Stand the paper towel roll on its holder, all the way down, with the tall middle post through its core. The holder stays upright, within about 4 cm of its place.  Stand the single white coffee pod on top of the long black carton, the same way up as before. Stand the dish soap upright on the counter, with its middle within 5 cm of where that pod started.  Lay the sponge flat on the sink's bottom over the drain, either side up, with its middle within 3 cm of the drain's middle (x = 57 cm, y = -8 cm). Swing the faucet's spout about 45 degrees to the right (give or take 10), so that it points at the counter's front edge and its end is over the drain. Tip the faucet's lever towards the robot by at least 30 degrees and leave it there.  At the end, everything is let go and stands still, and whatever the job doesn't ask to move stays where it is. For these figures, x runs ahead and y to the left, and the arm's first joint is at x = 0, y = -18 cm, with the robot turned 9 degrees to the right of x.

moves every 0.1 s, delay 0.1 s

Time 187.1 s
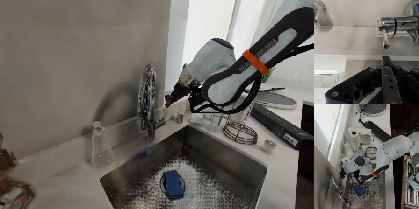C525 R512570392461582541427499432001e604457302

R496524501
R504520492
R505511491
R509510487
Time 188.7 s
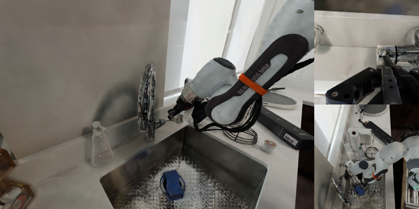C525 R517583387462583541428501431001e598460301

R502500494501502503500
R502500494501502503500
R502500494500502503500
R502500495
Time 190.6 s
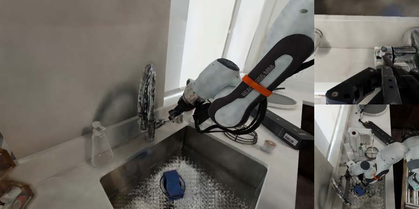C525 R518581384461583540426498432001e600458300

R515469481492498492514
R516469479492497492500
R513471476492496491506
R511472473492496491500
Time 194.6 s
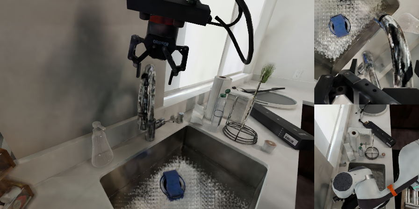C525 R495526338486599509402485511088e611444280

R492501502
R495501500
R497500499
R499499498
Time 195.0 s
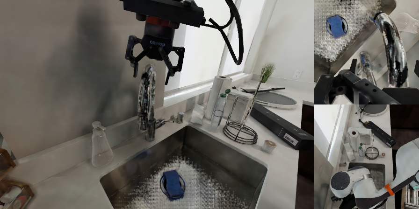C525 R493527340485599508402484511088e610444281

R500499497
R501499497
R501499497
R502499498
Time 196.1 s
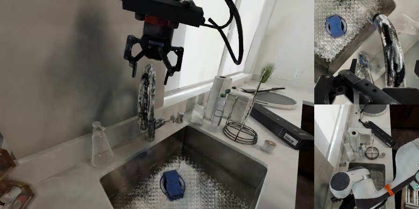C525 R493527339485599508402484508088e611444280

R547499505503483498500
R550499508504480499500
R549498510505478499500
R547499513505477498500
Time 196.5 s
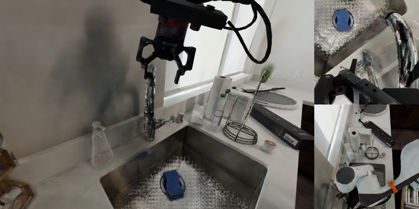C525 R504526341486599508402487487088e615442276

R544500514505477498500
R541500517505476498500
R537501518505477499500
R528501514503484500500
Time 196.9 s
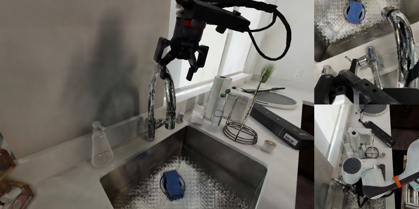C525 R515526345487599510408492462088e620440271

R524502513503486500500
R521502512502487500500
R519502511502488500500
R518502510502489500500
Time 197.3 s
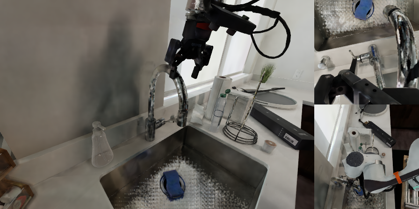C525 R520526349487599511415495448088e621439269

R514501507501493500500
R512501505501494500500
R511501505501495500500
R512501506501494500500
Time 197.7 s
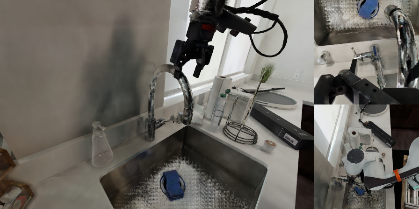C525 R522526351488599511419496441088e622439269

R513501507501494500500
R514501507501494500500
R512501505501497501500
R509501503
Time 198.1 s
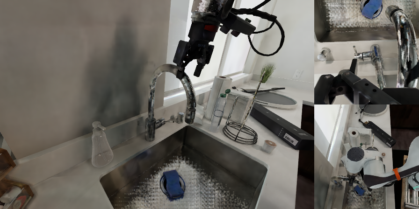C525 R524526353488599511423498436088e622439269

R507501501
R506501500
R506501500
R505501501
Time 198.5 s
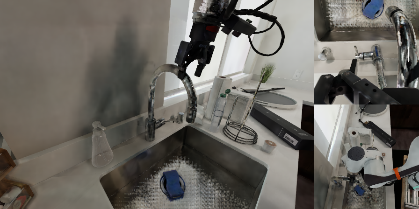C525 R525526353488599511423498436088e623439269

R505500501
R504500500
R502500500
hold
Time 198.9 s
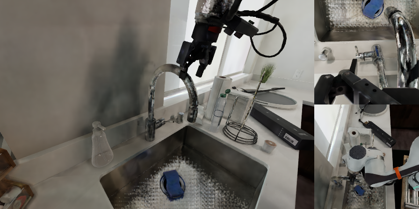C525 R526526353487598512423497436088e623438268

hold
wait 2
R503497492
R507494484
R514489472
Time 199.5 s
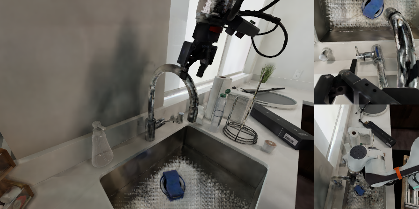C525 R527526352486598511423497436088e625438264

R520486462499500500500
R520486461
R531492465499501498500
R540499471498502497500
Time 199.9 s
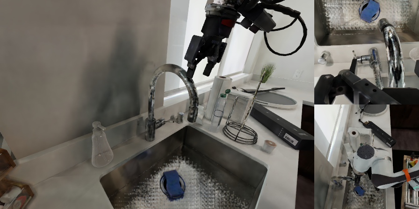C525 R531523344485598512423496437088e628437257

R535502479498501497500
R538508489498502497500
R539513496497503497500
R543517500497503497500
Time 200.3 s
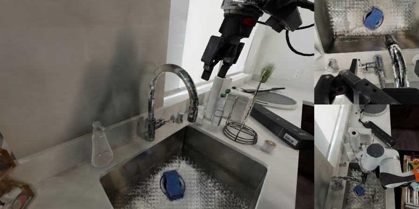C525 R542524341487599511421497439088e633438250

R531513500497502497500
R531513502498503497500
R532513504498503498500
R539516507498504497500
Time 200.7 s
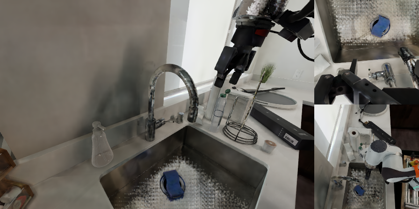C525 R552529342490599509419497442088e635438247

R531512506499503498500
R532513507500503498500
R533515508500503498500
R538518510500504498500
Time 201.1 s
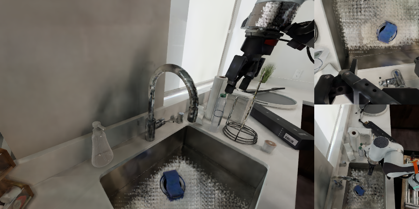C525 R563534344492599507417497445088e637438246

R530513508500503498500
R531515509500504498500
R532516510500504497500
R537520511500505497500
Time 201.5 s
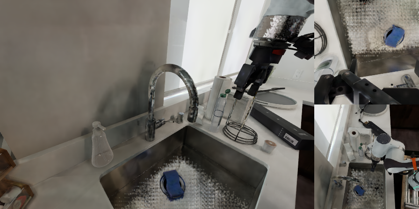C525 R574541346492600505414496450088e638438245

R530515510501504497500
R531517511501504497500
R533518511501505496500
R539522513501506496500
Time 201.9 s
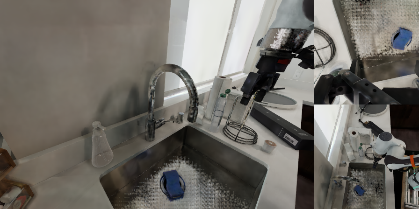C525 R581546348493600505411496454088e638438245

R531517511501504496500
R532519512500505496500
R532522513500505496500
R536526515500506496500
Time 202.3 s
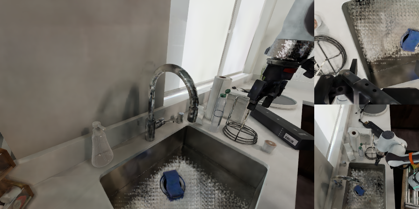C525 R591551350494600505408496461088e638438246

R528522513500505496500
R529524513499505496500
R530526514499506496500
R535530515499507496500
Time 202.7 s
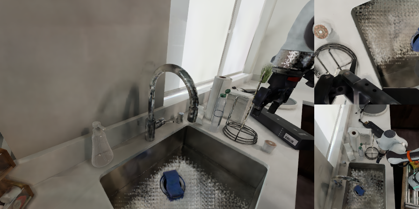C525 R601559352495600504405497468088e637437249

R528524513499506496500
R529526513499506496494
R529527514499507496494
R534531516499508496495
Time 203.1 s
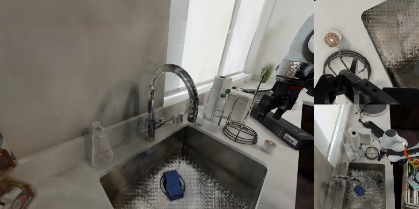C525 R609565354496600504403497474082e636437254

R527526513499507496500
R528528513498507497500
R529529514498508497500
R533532515498509497500
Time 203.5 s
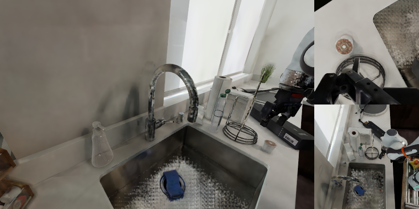C525 R617572356496600503402497482082e636437260

R526526513498507496500
R524526512498506496500
R521523513498506496500
R520521513499506497500
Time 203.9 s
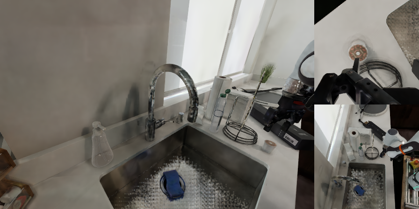C525 R626580357497600502401497490082e636438268

R519519514499506497500
R516517513499505497500
R512513513498504497500
R509512512498503497500
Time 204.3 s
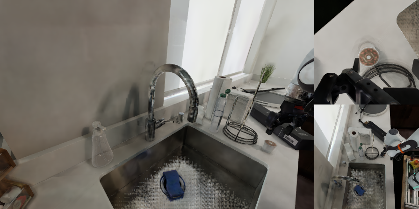C525 R630584358497600501400497494082e636438272

R508510513499503497500
R508510512499503497500
R509510512499503497500
R509510511499503497500
